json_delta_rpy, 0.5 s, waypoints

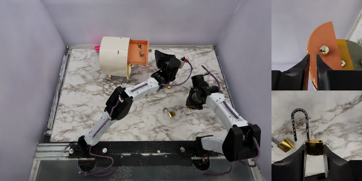R 231 -281 85, 32 -11 -94, -35 -94 -1, 31. L 499 -88 239, 99 7 -7, -7 -3 -100, 12. Camera -154 49 962, 49 -1 -87, -1 -100 0

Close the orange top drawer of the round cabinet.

{"right": {"position": {"x": -2.9, "y": -1.3, "z": 5.1}, "rotation": {"roll": -0.2, "pitch": -0.5, "yaw": -0.5}, "grip": 0.00}, "left": {"position": {"x": 1.8, "y": 1.5, "z": -29.1}, "rotation": {"roll": 3.6, "pitch": 1.5, "yaw": 1.8}, "grip": 0.12}}
